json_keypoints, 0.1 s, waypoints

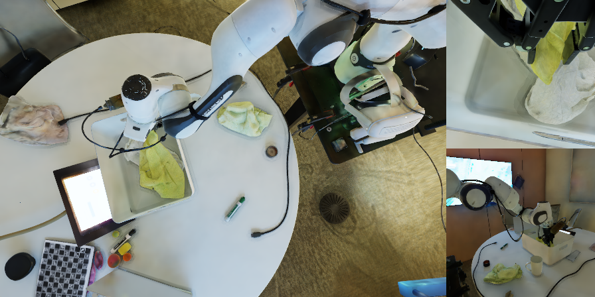R 831 -19 122, 24 -1 -97, 96 19 23, 36. Camera 631 281 949, -6 -18 -98, -95 32 0
{"arm": {"points": [803.1, -17.1, 238.2, 804.6, -24.0, 115.2, 858.3, -13.6, 128.1]}}

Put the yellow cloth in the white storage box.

{"arm": {"points": [802.7, -17.7, 238.6, 819.9, -20.0, 119.4, 839.2, -16.3, 123.9]}}
